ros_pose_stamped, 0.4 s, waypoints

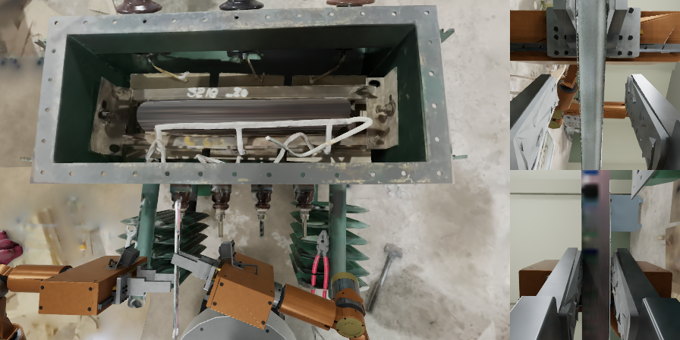R 422 13 950, 33 94 0, 0 0 -100, 12. L 385 38 950, -1 -100 0, 1 0 100, 30. Camera 535 -126 1404, 7 5 -100, 1 -100 -5
right_pose: {position: {x: 0.4221, y: 0.0134, z: 0.9499}, orientation: {x: -0.698, y: 0.119, z: -0.118, w: 0.696}}
right_gripper: {position: 0.0120}
left_pose: {position: {x: 0.3849, y: 0.0380, z: 0.9501}, orientation: {x: 0.708, y: 0.000, z: -0.004, w: 0.706}}
left_gripper: {position: 0.0304}

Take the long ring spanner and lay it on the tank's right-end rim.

right_pose: {position: {x: 0.4741, y: -0.1193, z: 0.9632}, orientation: {x: -0.825, y: 0.095, z: -0.131, w: 0.542}}
right_gripper: {position: 0.0000}
left_pose: {position: {x: 0.3815, y: 0.1281, z: 0.9076}, orientation: {x: 0.847, y: -0.021, z: -0.002, w: 0.532}}
left_gripper: {position: 0.0301}
